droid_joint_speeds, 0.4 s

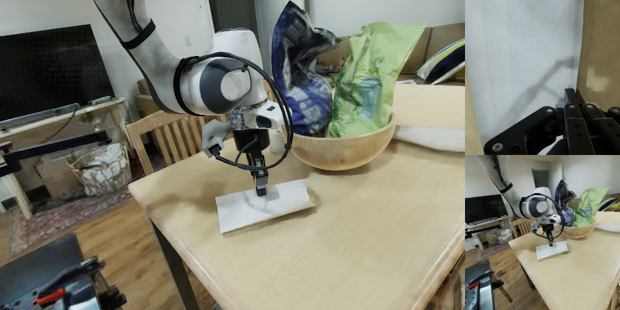R joints -4 34 6 -120 -10 155 42, 574 28 34, 1 -1 -100, 54 84 0, 2. Camera 238 -376 385, 51 75 -43, 76 -62 -17

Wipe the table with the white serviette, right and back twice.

[-0.03, 0.00, 0.03, 0.00, -0.03, -0.01, 0.04, 1.00]
